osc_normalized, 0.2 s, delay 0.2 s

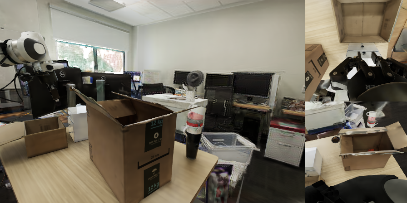R 474 260 216, 21 -7 -97, 29 96 -1, 38. Camera 129 -593 406, 81 56 -21, 57 -82 4

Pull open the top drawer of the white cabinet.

[0.000, 0.000, 0.000, 0.000, 0.000, 0.000, 0.15]
